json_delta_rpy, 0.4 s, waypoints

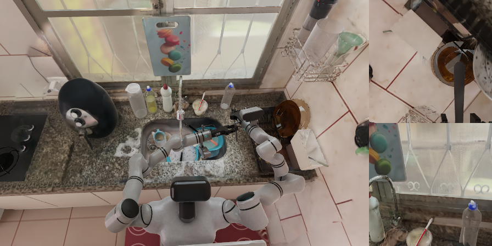R 487 -270 295, 87 21 -44, 23 -97 0, 2. L 421 -272 228, 25 -97 2, 74 18 -65, 40. Camera -108 20 1150, 53 -3 -85, -5 -100 0

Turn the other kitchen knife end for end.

{"right": {"position": {"x": 0.0, "y": -0.1, "z": 0.0}, "grip": 0.00}, "left": {"position": {"x": 1.8, "y": -10.6, "z": -0.5}, "rotation": {"roll": 0.0, "pitch": 0.0, "yaw": -0.1}}}
